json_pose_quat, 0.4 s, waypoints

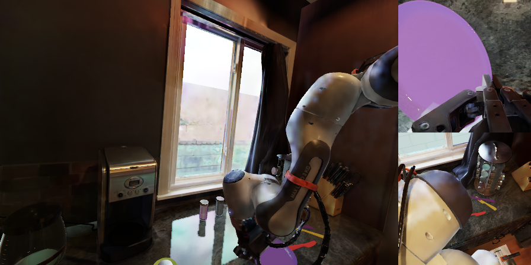R 378 108 36, -4 -37 -93, 2 93 -37, 4. Camera 41 577 528, 86 -51 -10, -50 -86 8
{"arm": {"position": [0.378, 0.108, 0.036], "rotation": [0.020, -0.013, -0.982, 0.187], "gripper": 0.004}}

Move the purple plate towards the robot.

{"arm": {"position": [0.378, 0.110, 0.025], "rotation": [0.007, -0.016, -0.983, 0.182], "gripper": 0.000}}
